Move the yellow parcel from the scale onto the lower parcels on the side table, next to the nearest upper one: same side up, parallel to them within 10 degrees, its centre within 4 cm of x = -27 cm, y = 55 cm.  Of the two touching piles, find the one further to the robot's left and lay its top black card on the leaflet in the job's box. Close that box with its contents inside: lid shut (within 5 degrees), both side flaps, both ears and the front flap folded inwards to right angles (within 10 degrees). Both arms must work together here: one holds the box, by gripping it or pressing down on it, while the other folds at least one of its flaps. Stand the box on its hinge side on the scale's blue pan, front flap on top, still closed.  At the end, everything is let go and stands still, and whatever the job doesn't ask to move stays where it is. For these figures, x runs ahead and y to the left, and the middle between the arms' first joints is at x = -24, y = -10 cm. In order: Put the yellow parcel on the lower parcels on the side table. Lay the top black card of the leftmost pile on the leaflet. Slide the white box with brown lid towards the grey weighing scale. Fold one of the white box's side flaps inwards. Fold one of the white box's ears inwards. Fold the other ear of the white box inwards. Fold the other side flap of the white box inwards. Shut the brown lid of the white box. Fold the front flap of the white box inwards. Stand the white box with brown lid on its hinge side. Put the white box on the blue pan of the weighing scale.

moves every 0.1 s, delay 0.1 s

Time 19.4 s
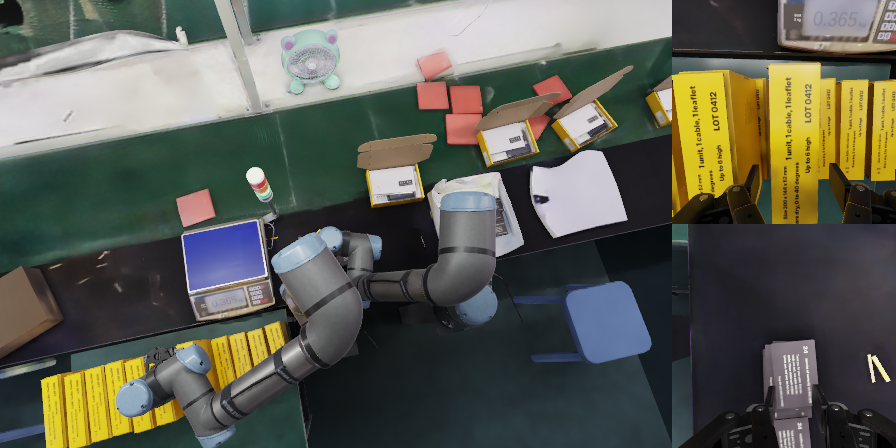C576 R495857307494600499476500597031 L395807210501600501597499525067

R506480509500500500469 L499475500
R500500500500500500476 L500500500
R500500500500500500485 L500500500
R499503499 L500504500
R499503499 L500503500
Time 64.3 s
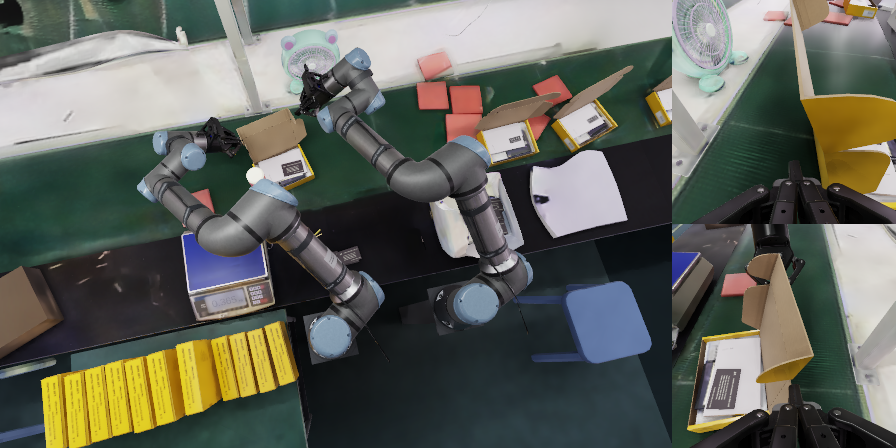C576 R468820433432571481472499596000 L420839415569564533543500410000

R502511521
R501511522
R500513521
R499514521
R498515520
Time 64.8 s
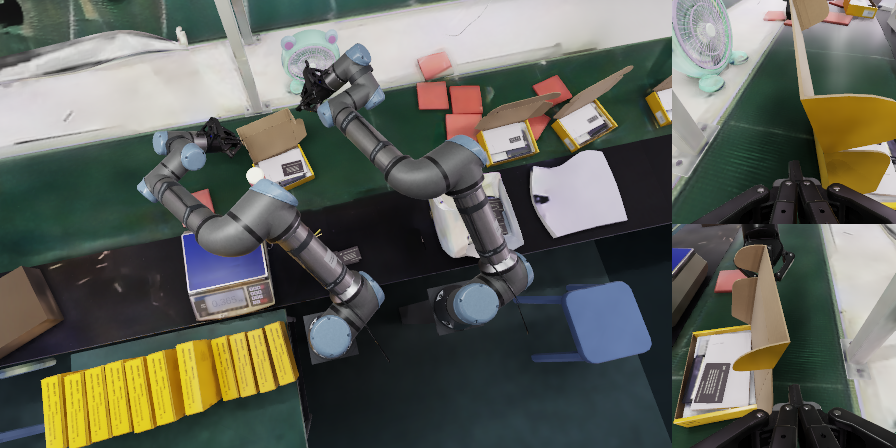C576 R469823438432571481472499596000 L420839415569564533543500410000

R499514517
R500516510
R501519504
R501522499
R501524497
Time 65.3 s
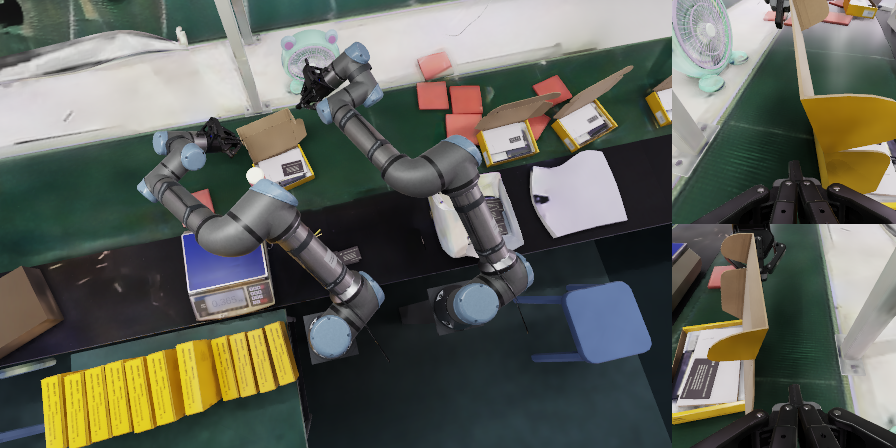C576 R468827442432571481472499596000 L420839415569564533543500410000

R502526495
R502526494
R502524494
R503521491
R503518488
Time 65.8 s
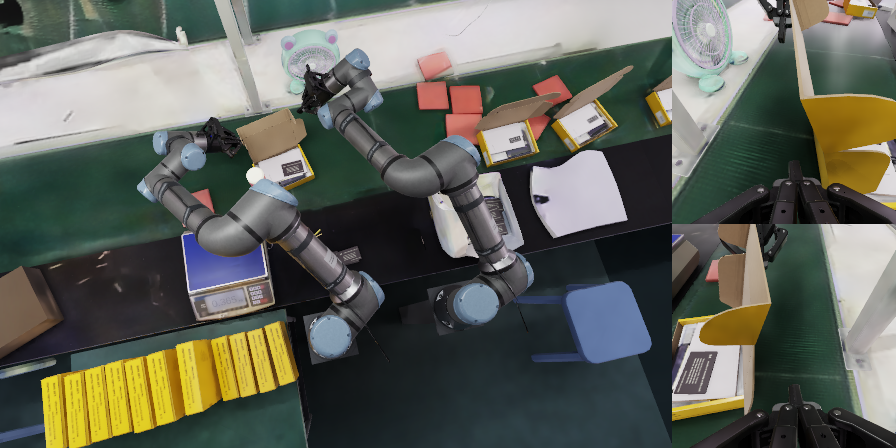C576 R469834441432571481473499596000 L420839415569564533543500410000

R505511484
R505504481
R505497480
R505495480
R505494480
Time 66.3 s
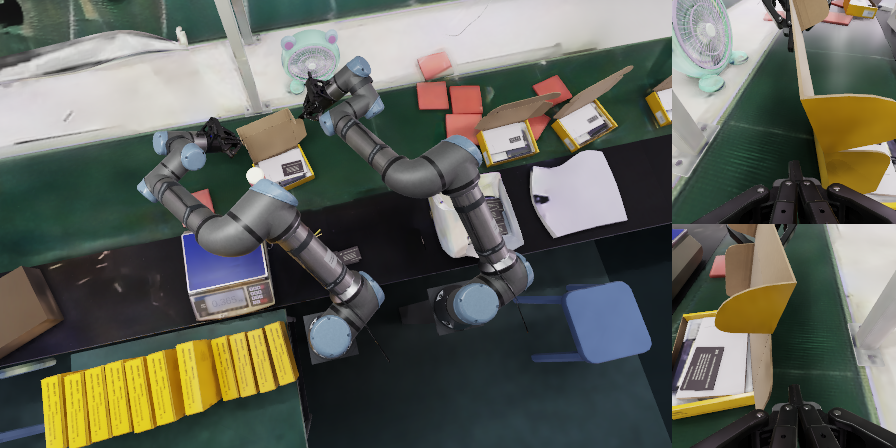C576 R470836436432571481473500596000 L420839415569564533543500410000

R505494482
R502495483
R500495485
R498496486
R496496488
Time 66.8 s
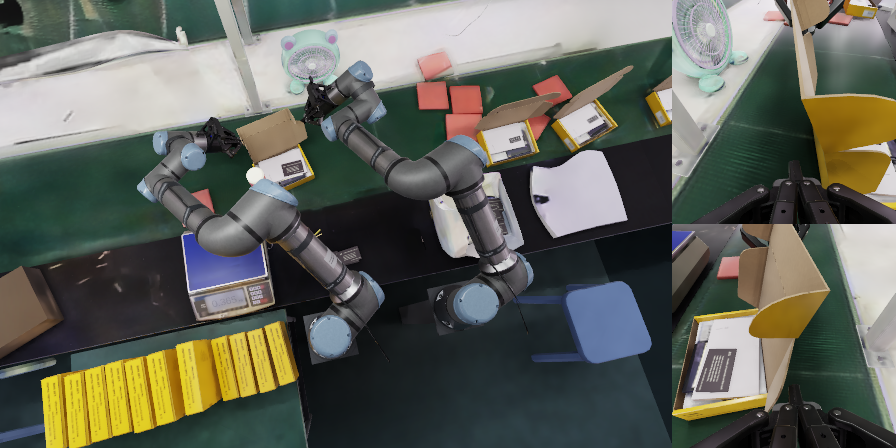C576 R471835431432571481473500596000 L420839415569564533543500410000

R496497489
R496497490
R496497491
R497497492
R496498493
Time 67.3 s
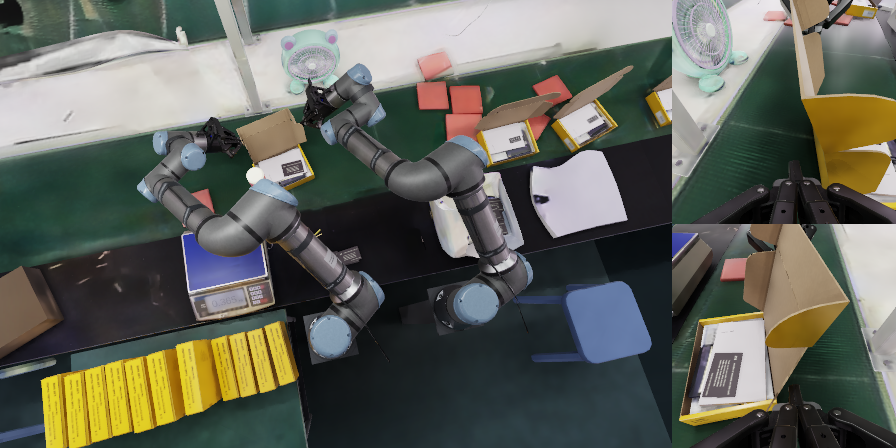C576 R470834428432571481473500596000 L420839415569564533543500410000

R496498494
R496498495
R496499496
R496499496
R496499496
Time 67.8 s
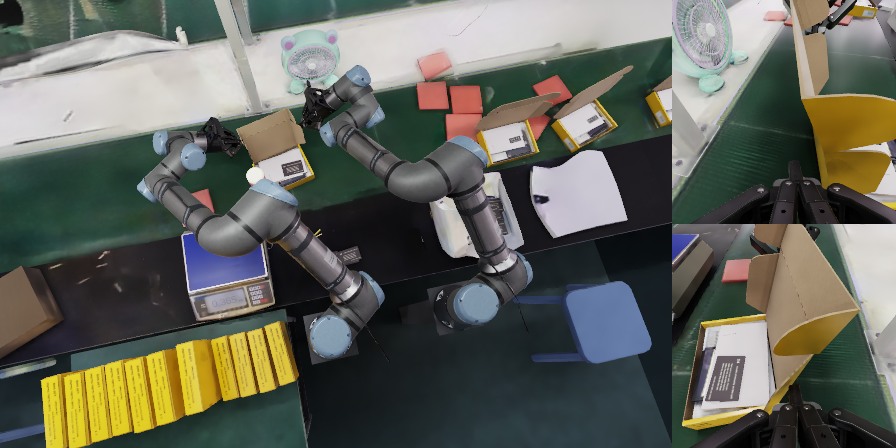C576 R469834426432571481473500596000 L420839415569564533543500410000

R496499496
R496498497
R496498497
R497498497
R497499497
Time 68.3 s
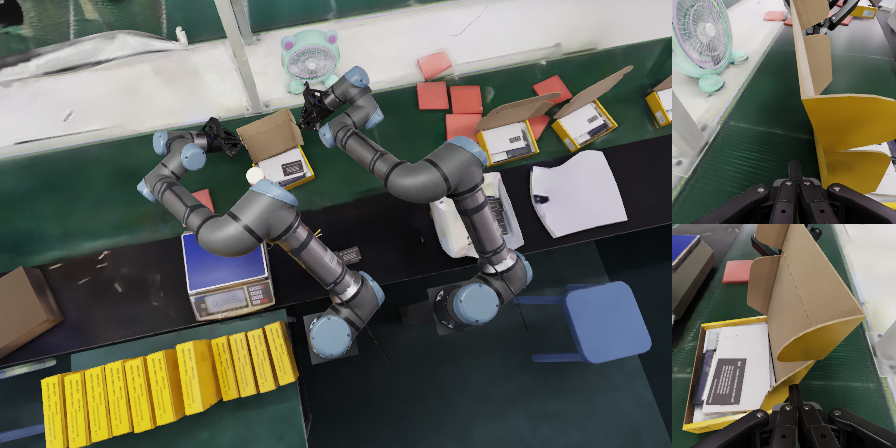C576 R468834426432571481473500596000 L420839415569564533543500410000

R497499497
R497499497
R496499497
R497499497
R498499498
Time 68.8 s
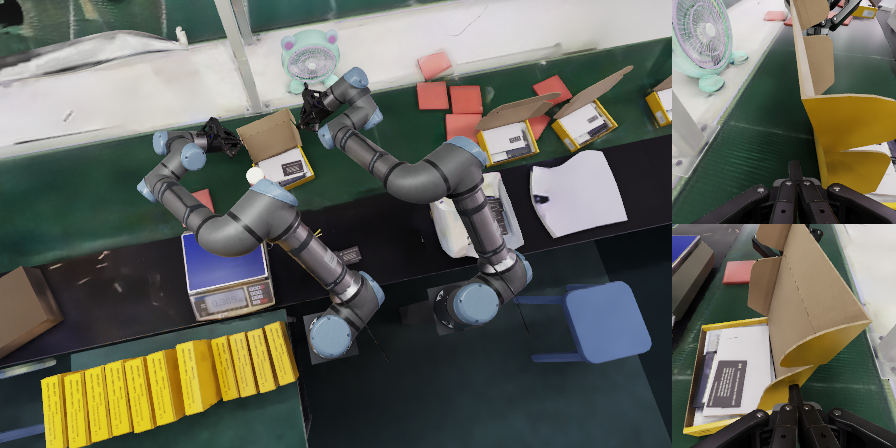C576 R467834425432571481473500596000 L420839415569564533543500410000

R498499498
R499499499
hold
hold
hold
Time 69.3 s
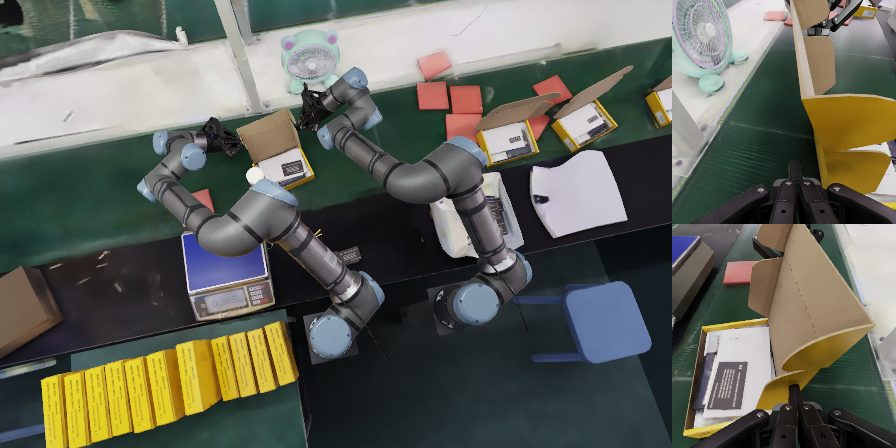C576 R467834424432571481473500596000 L420839415569564533543500410000

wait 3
R499500499
R497500499
R497500499
R498500499
hold
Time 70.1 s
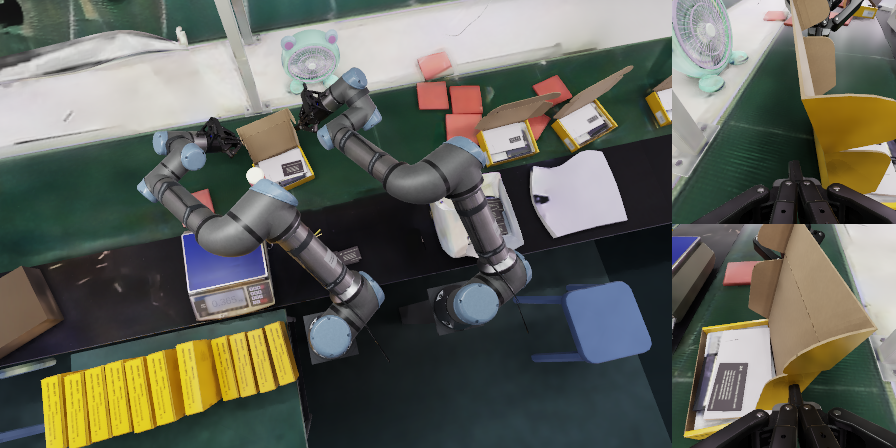C576 R466834424432571481473500596000 L420839415569564533543500410000

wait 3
R504497503
R509495506
R513492509
R515491510
R514488510
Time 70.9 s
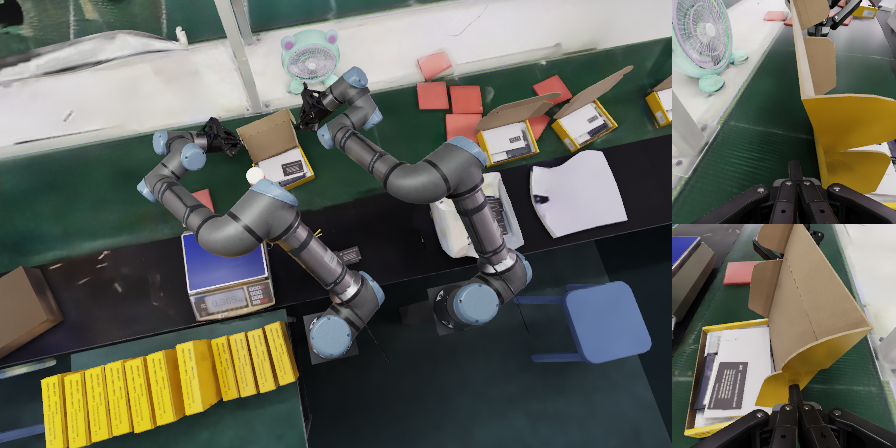C576 R468833425433571481472500596000 L420839415569564533543500410000

R512486509
R509482508
R506479508
R503477507
R502476507
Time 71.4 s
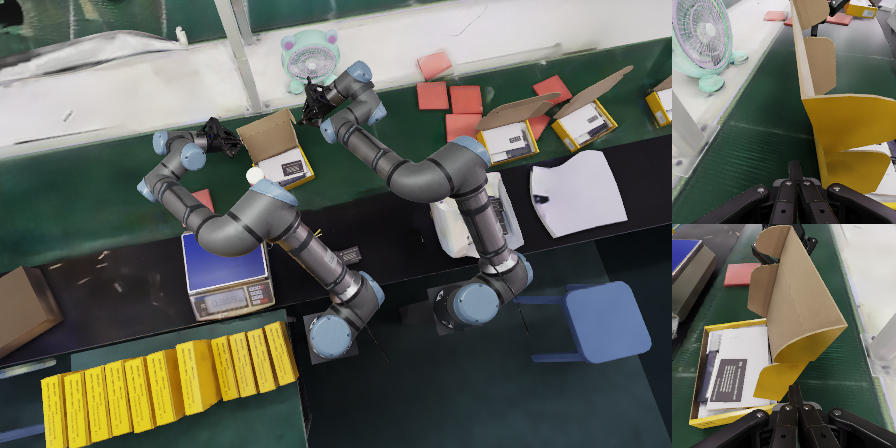C576 R470828428433571481472500596000 L420839415569564533543500410000

R501475506
R501480505
R498481503
R495483502
R494487500
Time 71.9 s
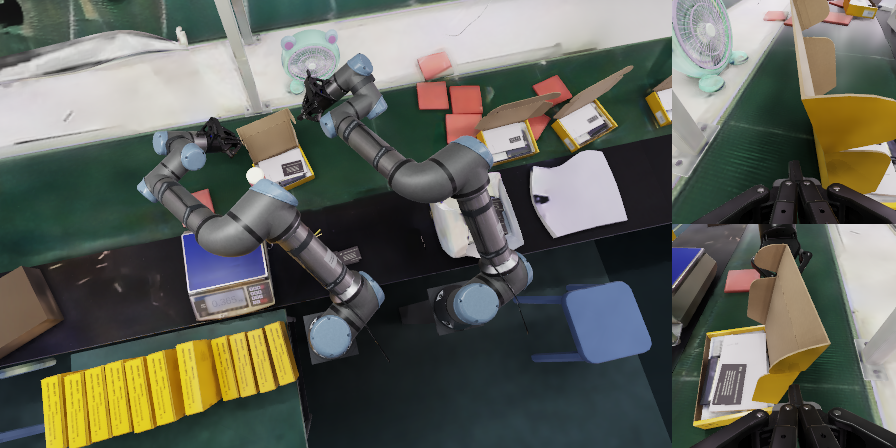C576 R470822429433571481472500596000 L420839415569564533543500410000

R494490499
R494494498
R495496498
R495497498
R496498498
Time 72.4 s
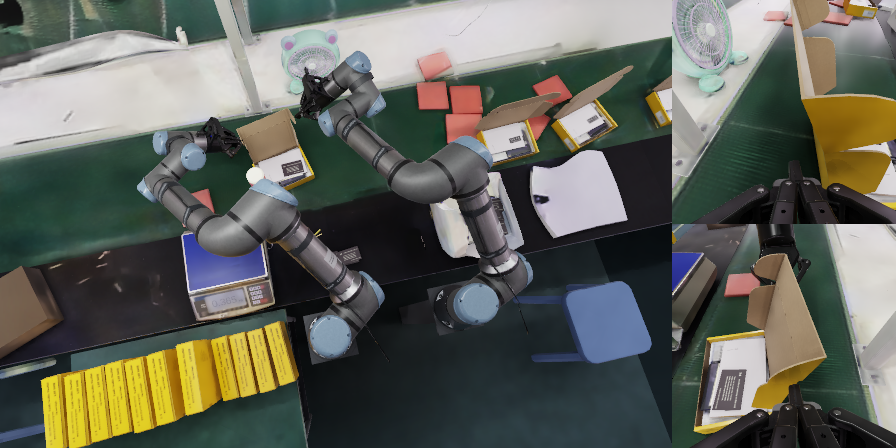C576 R468820429432571481473500596000 L420839415569564533543500410000

R496499498
R496499498
R497499498
R497499498
R497499498
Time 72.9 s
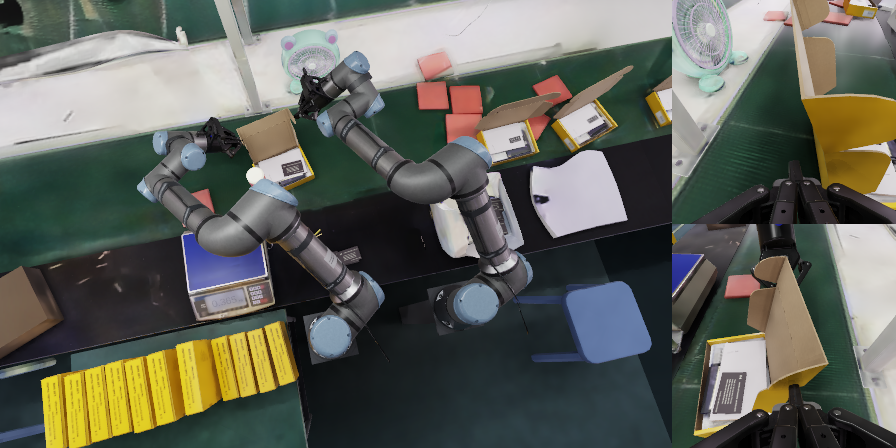C576 R467819428432571481473500596000 L420839415569564533543500410000

R497499498
R496500498
R496500498
R496500498
R497500499
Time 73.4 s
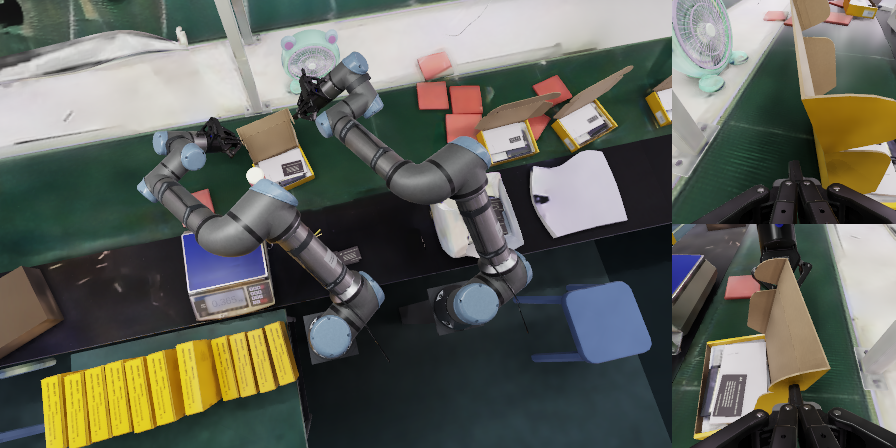C576 R466819427432571481473500596000 L420839415569564533543500410000

hold
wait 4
R506501500500500501500
R511501501501500501500
R516502501503499502500 L502498496
R520500501504499502500 L504497492
